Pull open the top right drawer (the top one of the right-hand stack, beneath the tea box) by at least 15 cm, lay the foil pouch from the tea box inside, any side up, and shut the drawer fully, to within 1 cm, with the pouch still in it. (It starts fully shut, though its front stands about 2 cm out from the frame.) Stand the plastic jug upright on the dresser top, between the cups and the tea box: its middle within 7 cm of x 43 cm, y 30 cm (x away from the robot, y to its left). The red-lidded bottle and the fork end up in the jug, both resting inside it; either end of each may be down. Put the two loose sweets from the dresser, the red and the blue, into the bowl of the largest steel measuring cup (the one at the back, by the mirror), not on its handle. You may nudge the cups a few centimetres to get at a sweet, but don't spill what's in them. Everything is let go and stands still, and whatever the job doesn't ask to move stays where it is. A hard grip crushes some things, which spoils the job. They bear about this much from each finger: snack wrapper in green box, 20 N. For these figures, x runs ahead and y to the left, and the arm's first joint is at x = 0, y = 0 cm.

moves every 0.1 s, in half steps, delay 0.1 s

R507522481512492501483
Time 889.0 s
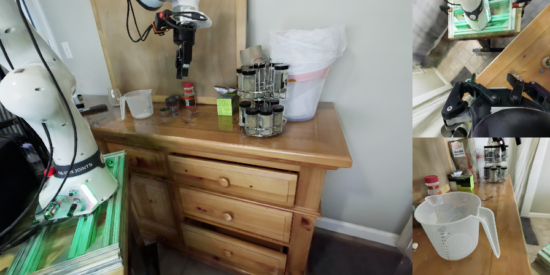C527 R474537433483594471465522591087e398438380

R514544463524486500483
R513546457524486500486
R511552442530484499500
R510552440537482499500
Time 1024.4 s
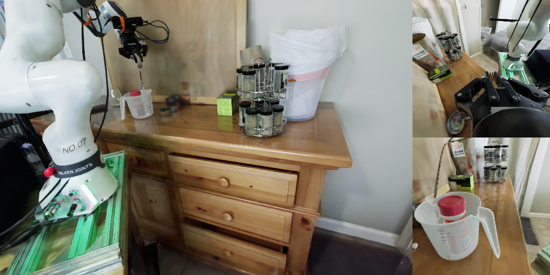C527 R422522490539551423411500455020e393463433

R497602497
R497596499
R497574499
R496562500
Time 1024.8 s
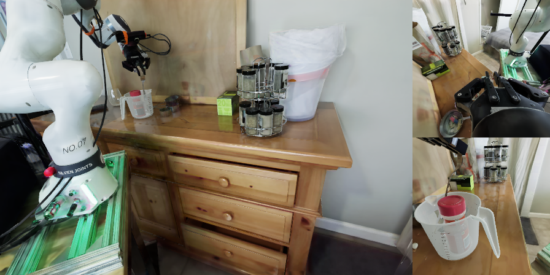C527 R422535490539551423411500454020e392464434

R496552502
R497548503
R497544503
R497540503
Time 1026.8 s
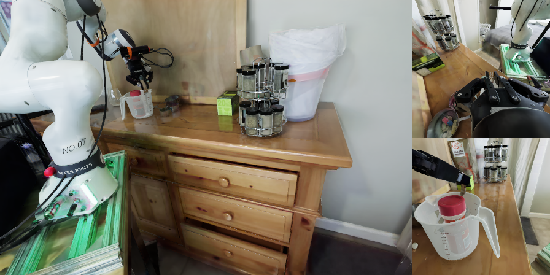C527 R422551489538551422410500456020e392468438

hold
hold
R499496498
R499496498
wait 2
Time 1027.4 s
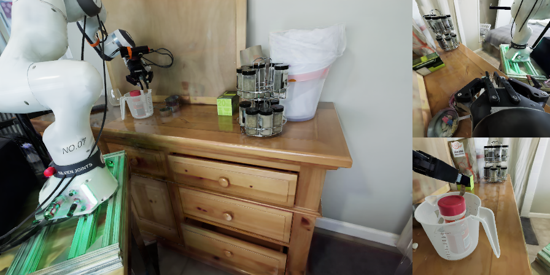C527 R422551490538551423410500456020e392469438

hold
hold
R502500499500500500520
R502500499500500500520
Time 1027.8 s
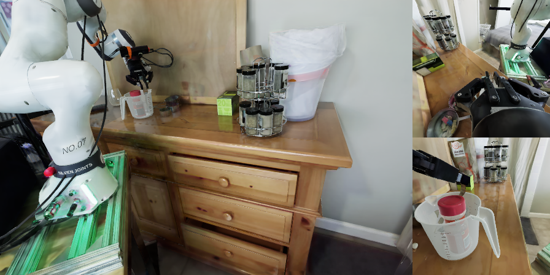C527 R422550490538550422410500456020e392469438

R502500499500500500520
R500500500500500500512
hold
hold
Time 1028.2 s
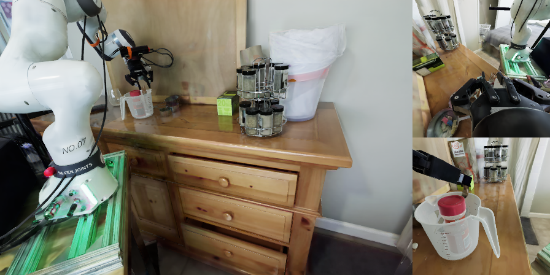C527 R422550490538550422410500456040e392469438

hold
hold
hold
hold
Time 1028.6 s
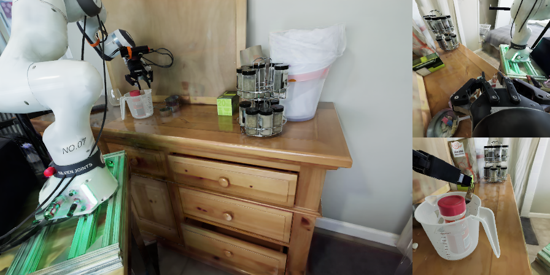C527 R422550490538550422410500456040e392469438

hold
hold
R492480517
R483460534
R474452534508506499511
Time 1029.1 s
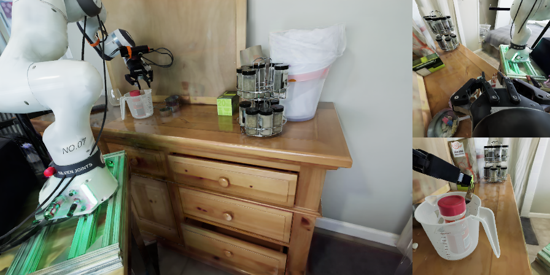C527 R421549490538550422410500457040e392469438

R469454527517512499511
R464464508527522497508
R462470489533528496500
R464470474540532495500
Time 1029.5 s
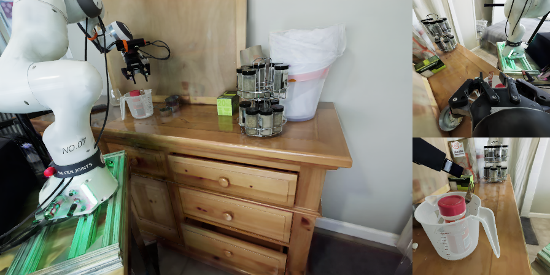C527 R417544494534554423408504461051e392469438

R469472466544532495500
R469474457545532497500
R468476449545532497500
R468480444545532497500
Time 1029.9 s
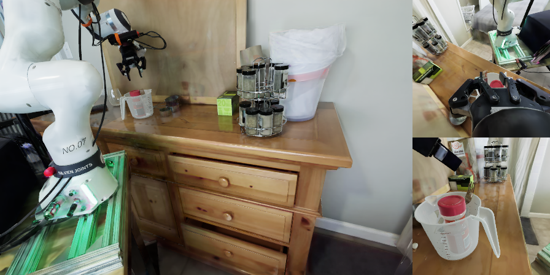C527 R411539493523569431403513481051e394460429

R467484442544532495500
R465492443546532495500
R466498445547532496500
R467506447547532496500
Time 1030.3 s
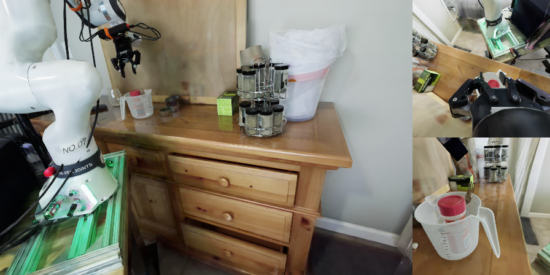C527 R407535490516580442402518498051e396450417

R467512447545534497500
R471520450546534499500
R470528452546534499500
R470534454546532499500
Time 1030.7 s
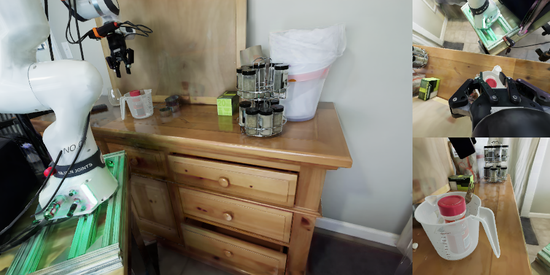C527 R402535487510591461404520522051e399442400

R469540457546532499500
R470546459546532499500
R471550460545530497500
R474550461543528498500
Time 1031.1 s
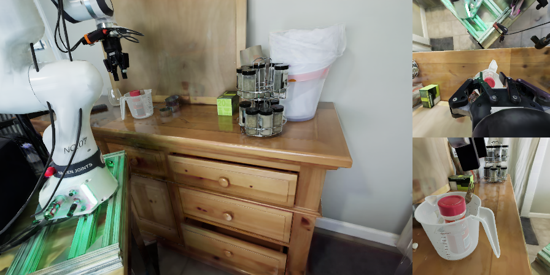C527 R398540486507598480411515542051e402439386

R479544463540524495500
R485538467533520496500
R493526470524512496500
R497522473521508497500
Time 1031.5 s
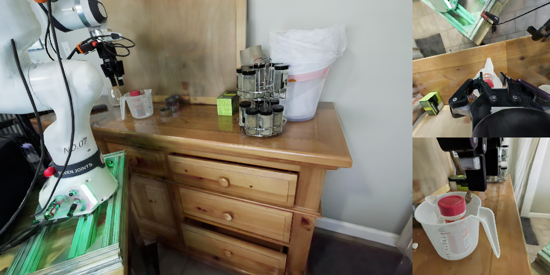C527 R394545484506600494417509556051e404438376

R499522478521508497500
R498524481520508495500
R497526479522508495500
R497526479522508495500
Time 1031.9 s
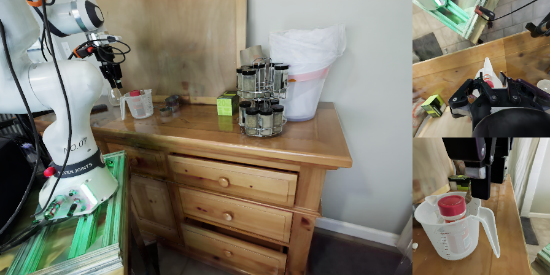C527 R392547483507600502421504562051e404438372

R500520480518504496500
R504514480512502497500
R507508481508498499500
R509506485505498498500
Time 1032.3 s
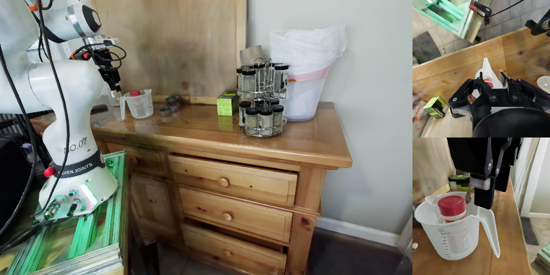C527 R391550482509599508425501566051e404438369

R509506485505496498500
R507506486505496498500
R505506487505496498500
R504504489
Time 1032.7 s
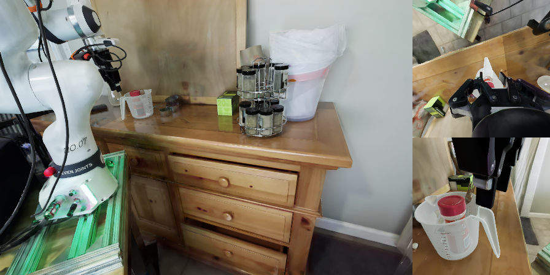C527 R392550482509599510424501565051e405438368

R501500493
hold
hold
R500500504
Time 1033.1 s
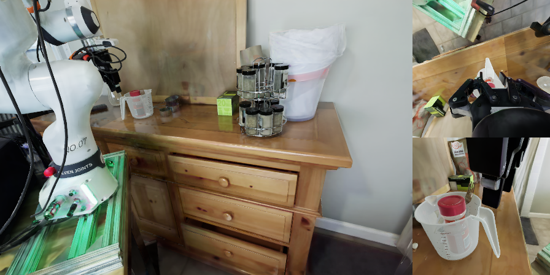C527 R392550480510599511424500564051e405439365

R500502504
R500502504
R500502504
R500502504
R500502504
R500502504
R500502504
R500502504
R500500504
R500500504
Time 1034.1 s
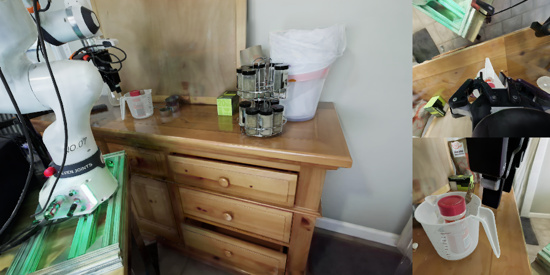C527 R392550480510599511424500564051e405439365

R500498504
hold
hold
hold
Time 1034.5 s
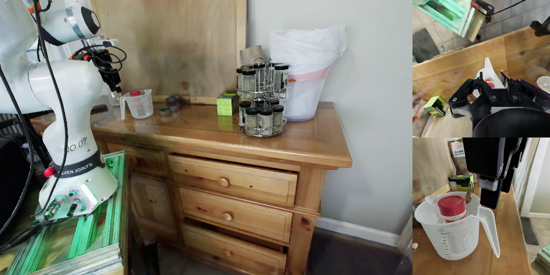C527 R392550481510599511424500564051e405439366

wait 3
R504520500
R508540503
R508540503
R508548503
R507548501
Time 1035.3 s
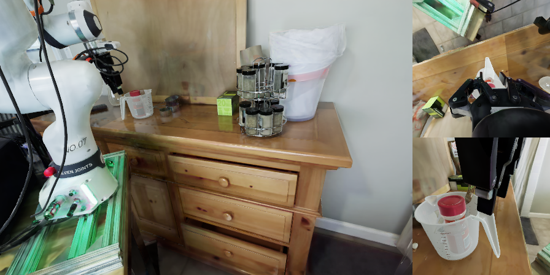C527 R393553482510599511424501565051e404438368

R506542499
R505538498
R505532496
R505528496
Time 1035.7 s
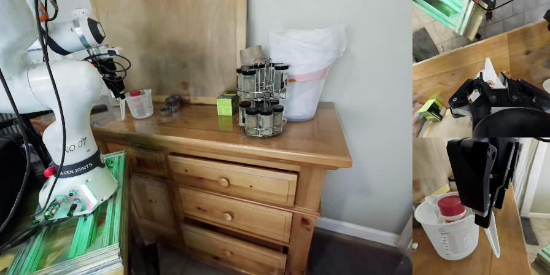C527 R393559483510599510424501565051e403438373

R505526496
R505526496
R505526496
R504524494
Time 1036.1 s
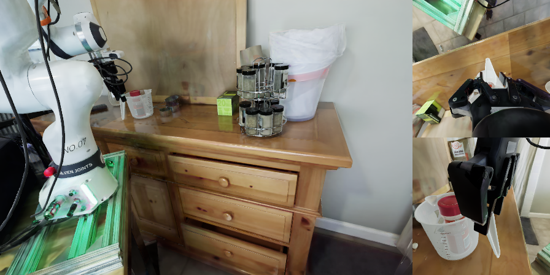C527 R393562483510599510424501564051e403438376

R506518493
R506512493
R506508493
R503506492
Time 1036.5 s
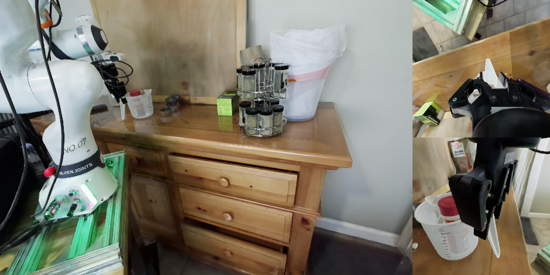C527 R393564483510599510424501564051e402438377

R503504492
R503504492
R501502493
R500498496
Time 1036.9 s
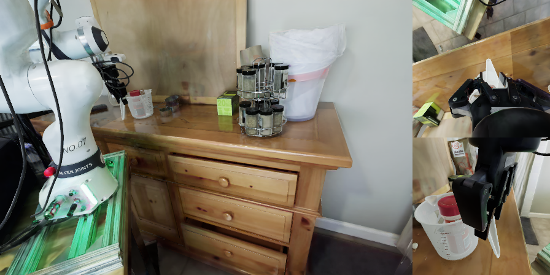C527 R394565483510599511424501565051e402438377

R498496496
R497494497
R497494497
R497496497
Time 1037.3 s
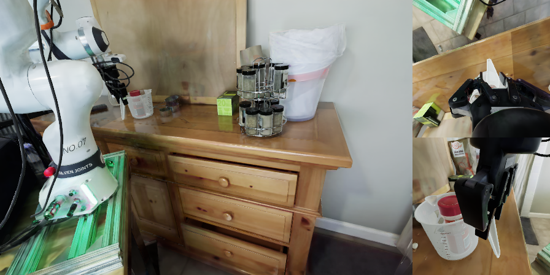C527 R394566483510599511424500565051e403438377

R497498497
hold
hold
hold
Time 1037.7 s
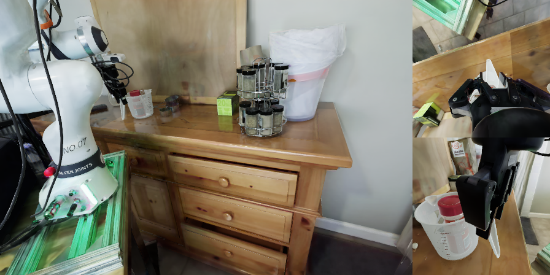C527 R394565482510599511423500564051e403438376

hold
R502500499498500501460
R502500499498500501460
R500500500498500501460
R500500500498500501463
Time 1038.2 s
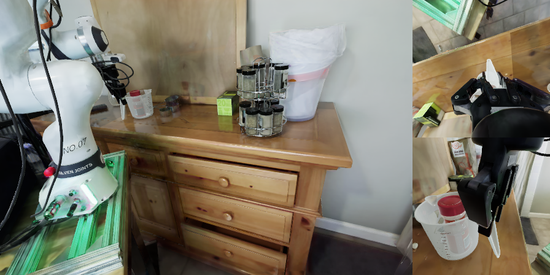C527 R394565482510599511424500565033e403438376

R498500501498498501472
R500500500498498501472
R500500500498498501472
hold
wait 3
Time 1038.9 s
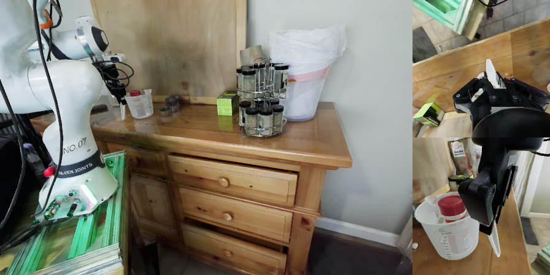C527 R394565482509599511423500564029e403438376

R498488501
R498476501
R504454500
R511432500
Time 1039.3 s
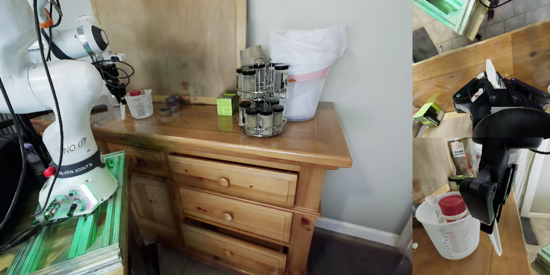C527 R394564482509599510423501564029e403438375

R524420500
R538418496
R559438491
R579458486
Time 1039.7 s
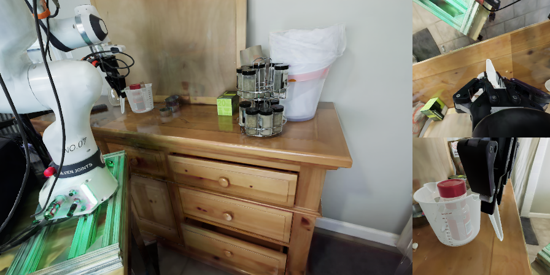C527 R397557481509599509423502564029e405438370

R573476487
R580488483
R585496479505500498490
R577496481505500496490
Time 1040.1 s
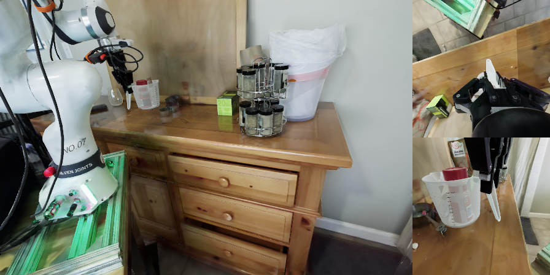C527 R406552479507599509423500564029e407439365

R588496480506500495490
R592494480506500495490
R582494483506500495490
R588492480506500495490
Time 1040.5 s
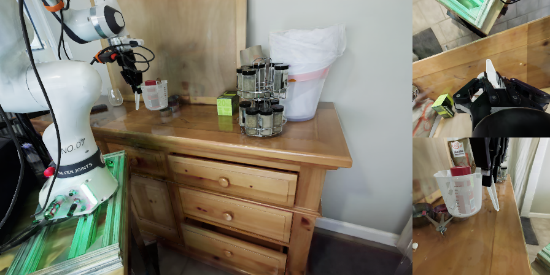C527 R419553475507599508424500565028e408439362

R590492481507500492490
R580494483507498492490
R586494481508498494490
R590494481506498495490
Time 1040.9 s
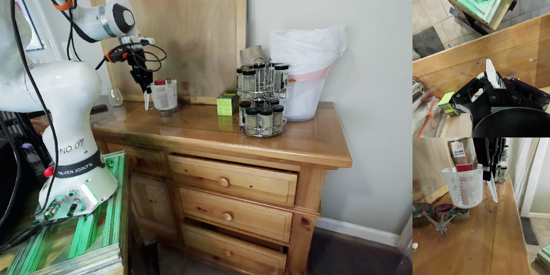C527 R429553473507599508424500565028e409440360

R581494485508500494490
R588494486508500494490
R593494486507500492490
R582492491507498492490
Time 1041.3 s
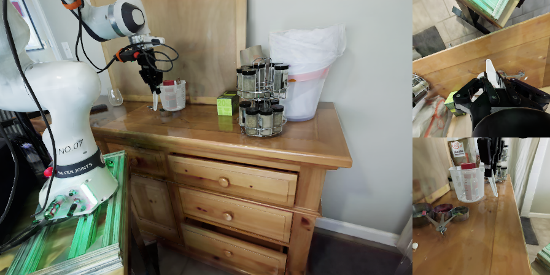C527 R442553468506600508424500565028e410440358

R585496494507498492490
R587502498507498492490
R583514500507500490490
R580524501507500490490
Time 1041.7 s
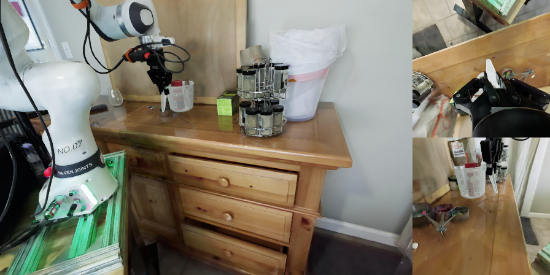C527 R450554465505600508423498564028e410440357

R561522508504500489490
R551526510504500489490
R544526511504500489490
R544526511504498489490
